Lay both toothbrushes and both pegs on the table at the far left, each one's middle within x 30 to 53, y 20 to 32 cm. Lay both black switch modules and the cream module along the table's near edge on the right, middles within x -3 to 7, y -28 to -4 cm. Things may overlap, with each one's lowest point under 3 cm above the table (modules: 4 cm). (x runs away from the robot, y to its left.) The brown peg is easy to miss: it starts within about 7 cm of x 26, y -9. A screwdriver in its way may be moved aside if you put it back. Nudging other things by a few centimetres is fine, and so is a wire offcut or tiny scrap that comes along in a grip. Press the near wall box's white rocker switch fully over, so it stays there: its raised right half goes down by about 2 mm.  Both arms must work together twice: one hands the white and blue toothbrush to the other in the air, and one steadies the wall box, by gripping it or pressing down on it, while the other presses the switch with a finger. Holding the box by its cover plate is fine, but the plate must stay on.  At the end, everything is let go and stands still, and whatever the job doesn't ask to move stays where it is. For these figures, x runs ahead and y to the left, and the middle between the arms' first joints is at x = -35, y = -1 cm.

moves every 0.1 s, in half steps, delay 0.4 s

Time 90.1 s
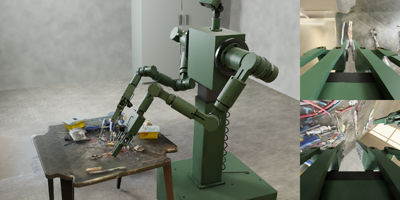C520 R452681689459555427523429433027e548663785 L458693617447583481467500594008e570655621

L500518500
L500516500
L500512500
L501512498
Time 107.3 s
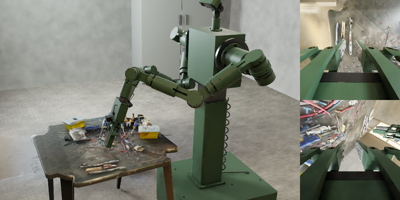C520 R452681689459555427523429433027e548663785 L451684623467594489467500595027e549625619

hold
hold
hold
hold
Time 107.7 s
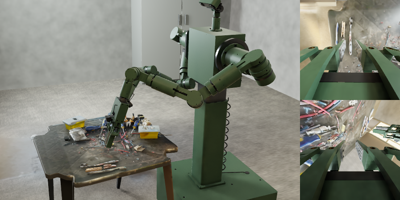C520 R452681689459555427523429433027e548663785 L451684623467594489467500595027e549625619

done
